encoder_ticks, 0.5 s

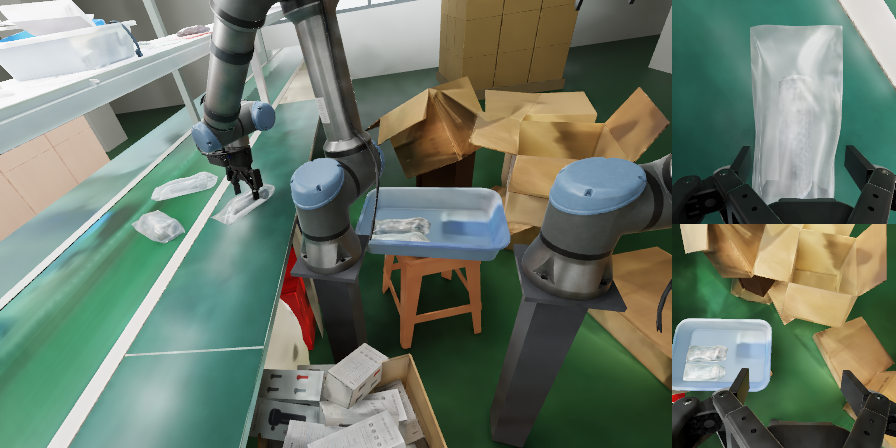R joints -72 -53 -112 -76 82 15, 371 -306 435, 50 2 -87, 1 -100 -1, 87. L joints -19 -99 -132 -40 100 -90, 219 608 31, -17 5 -98, 34 94 -1, 88. Camera -568 -6 543, 75 30 -58, 27 -95 -14
1232,1446,775,1179,2983,2215,87,1829,927,546,1593,3188,1022,88

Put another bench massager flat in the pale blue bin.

1232,1446,775,1179,2983,2215,87,1835,899,533,1635,3189,1027,84
